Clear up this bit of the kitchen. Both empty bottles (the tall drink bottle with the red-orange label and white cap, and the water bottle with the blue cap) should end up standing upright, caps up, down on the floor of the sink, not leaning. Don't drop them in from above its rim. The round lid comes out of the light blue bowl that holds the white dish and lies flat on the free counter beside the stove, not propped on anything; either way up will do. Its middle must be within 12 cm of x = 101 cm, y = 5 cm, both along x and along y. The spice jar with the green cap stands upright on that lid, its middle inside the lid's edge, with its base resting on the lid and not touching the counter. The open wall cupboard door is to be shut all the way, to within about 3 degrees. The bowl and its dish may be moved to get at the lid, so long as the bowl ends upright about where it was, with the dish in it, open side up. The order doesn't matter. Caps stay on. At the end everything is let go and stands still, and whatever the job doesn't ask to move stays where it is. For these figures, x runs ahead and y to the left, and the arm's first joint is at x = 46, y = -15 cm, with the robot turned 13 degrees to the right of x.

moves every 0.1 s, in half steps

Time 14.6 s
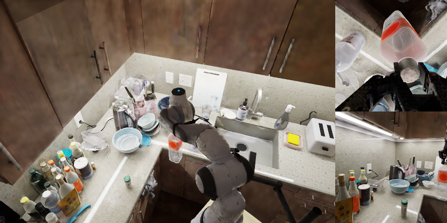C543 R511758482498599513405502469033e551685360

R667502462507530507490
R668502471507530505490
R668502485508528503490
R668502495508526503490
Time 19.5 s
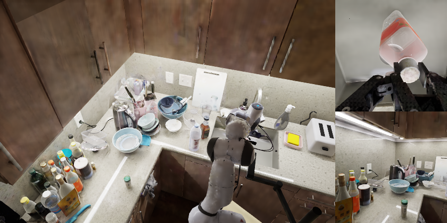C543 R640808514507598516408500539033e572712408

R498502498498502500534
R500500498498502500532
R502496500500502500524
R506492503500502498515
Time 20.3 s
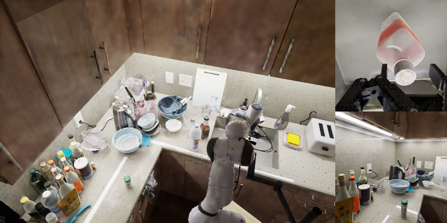C543 R640809513506599516408499540067e572711408

R506494503
R506498503
hold
hold
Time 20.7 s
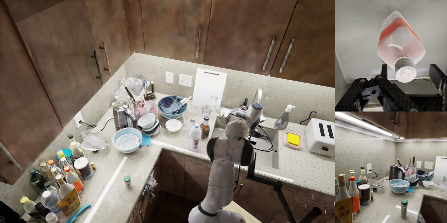C543 R640808513507598516408500540067e572711408

R500480500
R498456500
R486412498
R474376496500496500500
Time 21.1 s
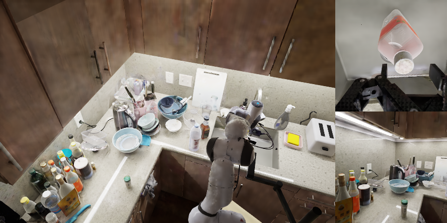C543 R640804514507598516408500540067e571711407

R446350495500492502500
R420338491500488502500
R387358488498482502500
R362380487498478500500
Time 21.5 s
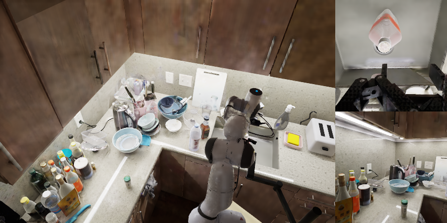C543 R628778515506598517406500534067e567702399

R338418486498472500500
R325450482498470500500
R315472477498468502500
R312480472498466502500
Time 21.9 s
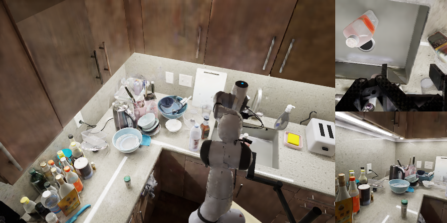C543 R607768516505598517402501522067e561697393

R312482470500466502500
R314480470500466502500
R316488471500470502500
R318494471500474502500
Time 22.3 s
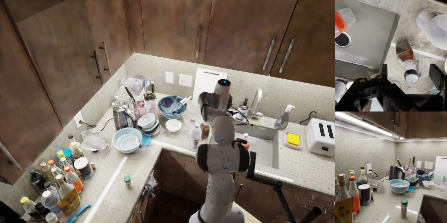C543 R575765515501599517400500504067e555692385

R336508473500480500500
R354516476500486500500
R394520481500492500500
R425518486
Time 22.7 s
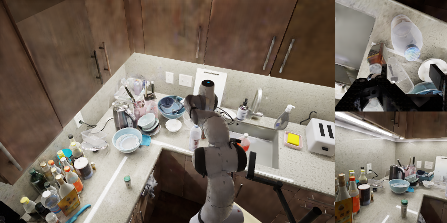C543 R554765512499599516400500497067e552691382

R463512491
R485508494
R497504494
R499504494
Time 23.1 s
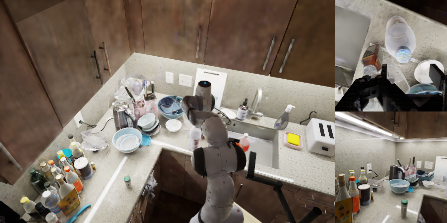C543 R550767512499599515400500497067e551691382

R499504494
R497504494
R497502495
hold
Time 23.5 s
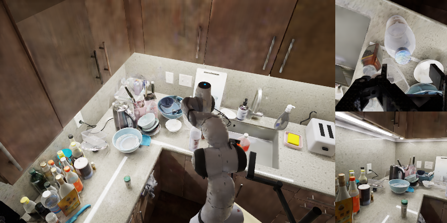C543 R549767511499599517400500496067e551690381

hold
hold
hold
hold
